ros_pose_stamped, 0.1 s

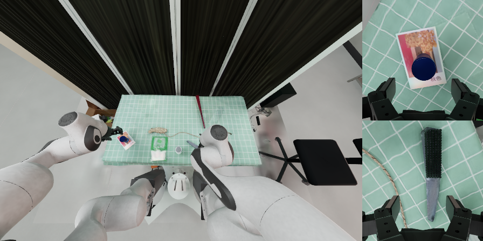R 332 -146 124, 1 2 -100, -89 45 0, 58. L 336 446 148, 0 0 -100, 55 -83 0, 70. Camera 216 -4 860, 35 1 -94, 6 -100 1
right_pose: {position: {x: 0.3317, y: -0.1460, z: 0.1242}, orientation: {x: -0.525, y: 0.851, z: 0.006, w: 0.011}}
right_gripper: {position: 0.0580}
left_pose: {position: {x: 0.3364, y: 0.4461, z: 0.1475}, orientation: {x: -0.958, y: -0.288, z: 0.002, w: 0.001}}
left_gripper: {position: 0.0700}

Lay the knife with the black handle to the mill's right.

right_pose: {position: {x: 0.3316, y: -0.1583, z: 0.1300}, orientation: {x: -0.536, y: 0.845, z: 0.002, w: 0.001}}
right_gripper: {position: 0.0582}
left_pose: {position: {x: 0.3364, y: 0.4462, z: 0.1475}, orientation: {x: -0.958, y: -0.288, z: 0.002, w: 0.001}}
left_gripper: {position: 0.0698}
